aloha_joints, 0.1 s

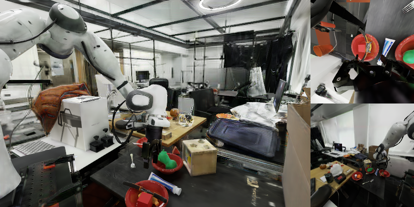R joints 45 56 -47 -118 42 134 31, 485 -80 153, -28 -17 -95, 84 45 -32, 82. Camera 163 -560 547, 58 79 -21, 80 -60 -2
[0.783, 0.979, -0.815, -2.057, 0.740, 2.342, 0.540, 0.94]

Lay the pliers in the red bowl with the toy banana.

[0.792, 0.975, -0.827, -2.059, 0.717, 2.318, 0.554, 0.99]
